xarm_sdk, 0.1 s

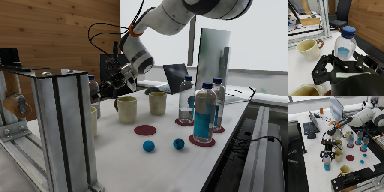R 813 -26 112, 40 80 -45, 89 -45 0, 75. Camera 169 416 303, 59 -77 -25, -79 -61 0
arm.set_servo_cartesian([813.1, -26.3, 112.2, -179.7, -63.3, 63.1])
arm.set_gripper_position(721)

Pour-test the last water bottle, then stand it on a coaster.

arm.set_servo_cartesian([812.9, -26.4, 112.2, -179.8, -63.2, 63.3])
arm.set_gripper_position(430)
